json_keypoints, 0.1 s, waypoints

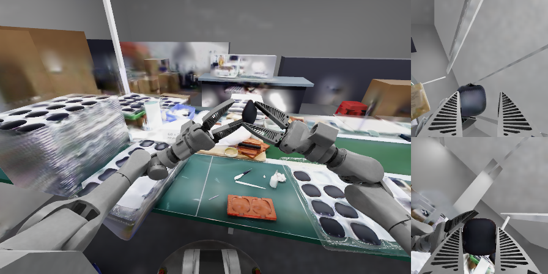R 243 -123 417, 36 86 35, 65 -51 56, 73. L 255 -75 420, 6 -81 59, -31 54 78, 83. Base. Camera -236 24 613, 87 0 -50, 0 -100 0
{"right": {"points": [199.1, -226.1, 374.7, 212.5, -99.3, 391.1, 272.8, -146.1, 443.3]}, "left": {"points": [247.8, 22.2, 349.6, 239.2, -46.7, 460.3, 271.3, -102.8, 379.7]}, "base": [0.0, 0.0, 0.000]}

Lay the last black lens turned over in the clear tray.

{"right": {"points": [197.9, -237.1, 369.7, 219.0, -113.4, 387.7, 272.6, -156.2, 432.5]}, "left": {"points": [248.4, 24.0, 350.3, 239.9, -45.4, 460.9, 271.5, -101.7, 378.5]}}
